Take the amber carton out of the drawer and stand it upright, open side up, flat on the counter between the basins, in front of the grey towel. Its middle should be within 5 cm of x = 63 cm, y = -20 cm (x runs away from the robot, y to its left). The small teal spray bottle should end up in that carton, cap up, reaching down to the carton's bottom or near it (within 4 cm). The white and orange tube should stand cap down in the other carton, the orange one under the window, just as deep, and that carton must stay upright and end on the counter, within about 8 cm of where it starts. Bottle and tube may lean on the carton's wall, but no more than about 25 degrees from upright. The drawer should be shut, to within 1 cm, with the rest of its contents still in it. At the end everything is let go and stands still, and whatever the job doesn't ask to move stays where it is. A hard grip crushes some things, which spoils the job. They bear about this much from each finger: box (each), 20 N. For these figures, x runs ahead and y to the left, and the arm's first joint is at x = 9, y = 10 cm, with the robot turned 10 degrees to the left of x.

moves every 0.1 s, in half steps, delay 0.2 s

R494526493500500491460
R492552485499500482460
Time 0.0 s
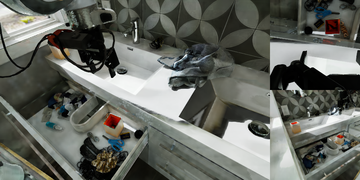C544 R468581353511599491414514549084e380473281

R488576479501500474460
R480590476503500470460
R480590473503500470462
R480588477506498472470
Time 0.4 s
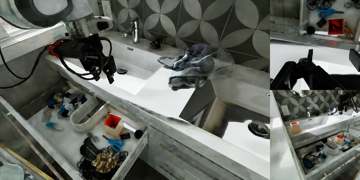C544 R467590351520598490416522549056e380473281

R479588484509498476479
R481588489509498480488
R482592496509496485500
R484594501510496489500
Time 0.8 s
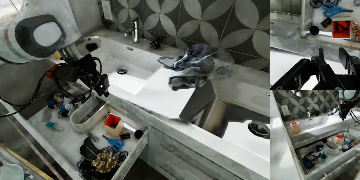C544 R463605348534594493419533548026e382474284

R484596506510494492500
R483598512512494497500
R483600518513492500500
R485600524514492502500
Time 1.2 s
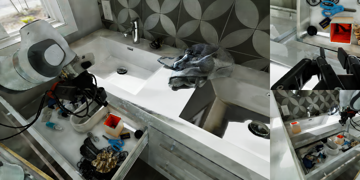C544 R460619348539592498419535547026e389475291

R489598528514492504500
R495592531513494506500
R499584530511494505500
R502572529511494505500
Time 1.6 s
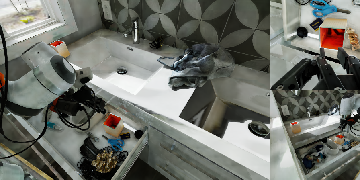C544 R456630350539592504417533545026e399478298

R503552526509496504500
R502542523509496504500
R502532521507498503500
R501528516507498503500
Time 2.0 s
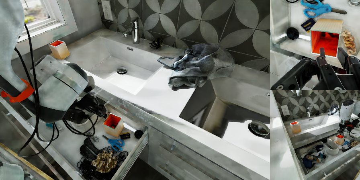C544 R455640352538592508415531544026e408483305

R502524514507498503500
R503522512505498503500
R504520511505498503500
R504520511506498501500
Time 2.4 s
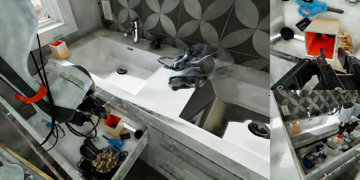C544 R454644353536593510415529543026e412486308

R506518511
R507514510
R510508507
R513504506
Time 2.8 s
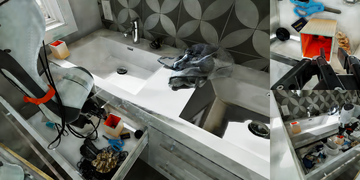C544 R453646354535593512414527543026e414487309

R513500506
R514500504
R512500503
R510500502
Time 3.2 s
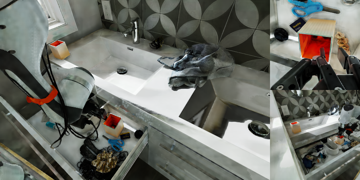C544 R454646354535593513414527543026e415488309

R508500502
hold
hold
hold
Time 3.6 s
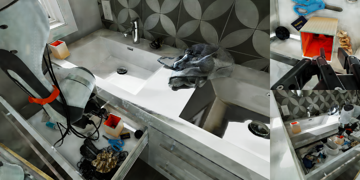C544 R455646354536592513414527544026e415488309

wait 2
R501516503
R502532505
R503544508
R502548510
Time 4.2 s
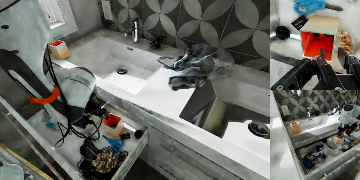C544 R455648355537592513414528543026e417489310

R502546510
R503532508
R504526506
R502520505499498502500
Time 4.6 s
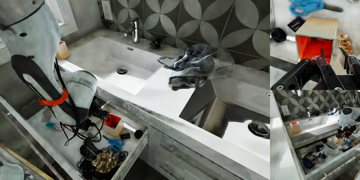C544 R455653356537592513414528543026e420492312

R503520503
R503520503
R503522503
R501520503
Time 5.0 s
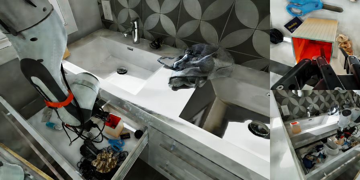C544 R456656357536592513414528543026e423495313

R499514502
R500508500
hold
hold
